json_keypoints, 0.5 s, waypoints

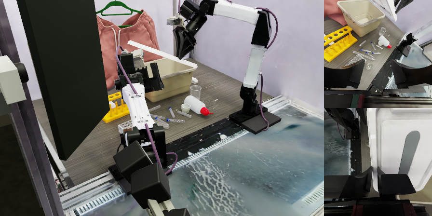R 226 -55 292, -5 79 -61, 99 -1 -10, 16. L 137 148 232, 51 -80 -31, -73 -60 34, 87. Camera -684 659 723, 71 -48 -52, -57 -82 0
{"right": {"points": [233.0, -149.5, 365.4, 208.6, -54.5, 294.0, 244.3, -54.8, 290.4]}, "left": {"points": [75.4, 244.1, 269.7, 97.6, 116.0, 250.6, 175.4, 179.8, 213.7]}}

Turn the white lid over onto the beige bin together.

{"right": {"points": [309.6, -186.7, 320.9, 303.4, -124.8, 217.8, 323.4, -125.1, 218.4]}, "left": {"points": [88.5, 237.1, 264.8, 123.4, 127.6, 200.9, 192.6, 209.2, 189.4]}}
